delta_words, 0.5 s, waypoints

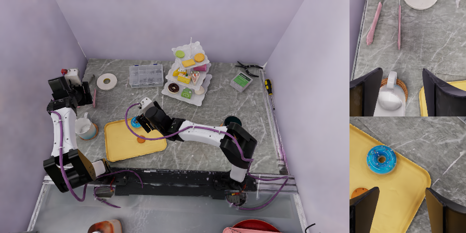R -113 848 433, -54 53 66, 72 -12 69, 69. L -416 778 503, -10 64 76, 99 -1 13, 57. Camera 972, 1 89 46, 100 -1 0

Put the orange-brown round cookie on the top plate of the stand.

R left 50 down 69 near 59 ccw 1 tipleft 10 close 1 L right 0 tipaway 0 open 1
